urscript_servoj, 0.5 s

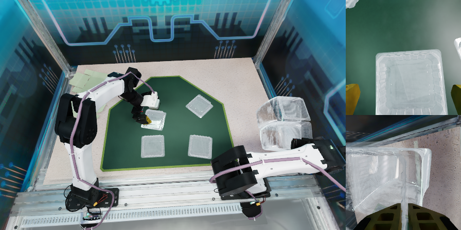R joints -85 50 47 -66 -35 23, 110 -469 172, 59 -25 -76, -77 9 -63, 5. L joints -22 117 90 -55 35 84, 350 63 86, -11 -57 -82, -96 29 -7, 92. Camera -136 -6 824, 53 -3 -85, -6 -100 0
servoj([-1.4892, 0.8646, 0.8286, -1.1569, -0.6071, 0.4014]) # right
rq_move(242) # right
servoj([-0.3786, 2.0396, 1.5752, -0.9631, 0.6111, 1.4613]) # left
rq_move(3) # left

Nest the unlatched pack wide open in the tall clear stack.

servoj([-1.4812, 0.8667, 0.8304, -1.1676, -0.5757, 0.4101]) # right
rq_move(255) # right
rq_move(0) # left
